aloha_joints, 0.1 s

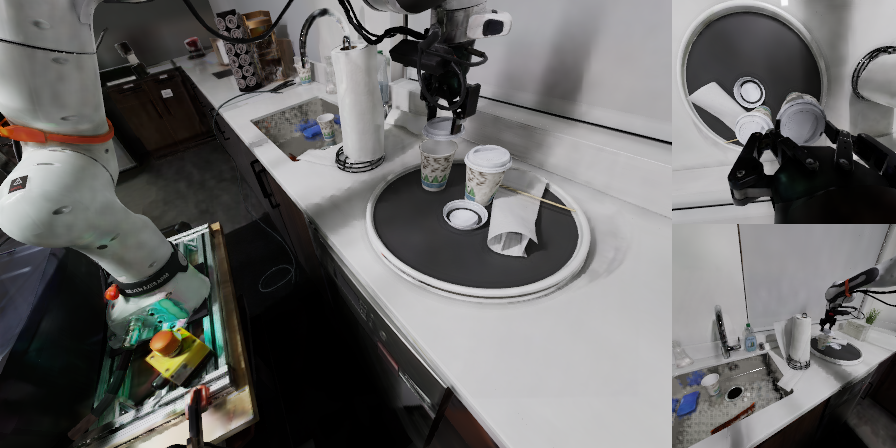R joints 2 26 -8 -88 5 116 -7, 690 -50 185, 1 2 -100, 1 100 2, 77. Camera 266 -511 477, 20 71 -68, 90 -41 -15
[0.041, 0.461, -0.145, -1.531, 0.089, 2.017, -0.124, 0.88]

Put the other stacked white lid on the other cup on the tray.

[0.058, 0.494, -0.149, -1.479, 0.077, 1.991, -0.069, 0.42]
